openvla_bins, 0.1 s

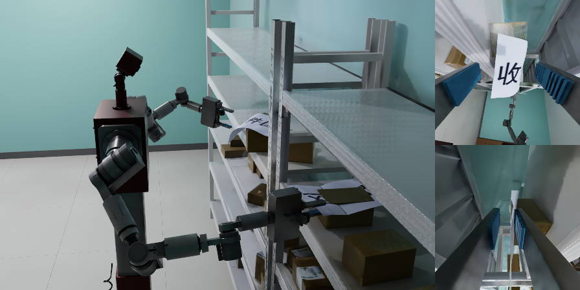R 304 184 1415, 92 -13 36, -1 94 34, 20. L 61 -130 2390, 79 32 -52, 10 -91 -41, 74. Base. Head 0 34. Camera 768, 0 -94 -34

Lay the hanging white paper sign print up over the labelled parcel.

128 128 128 128 128 128 82 128 128 128 128 128 128 255 128 128 128 128 128
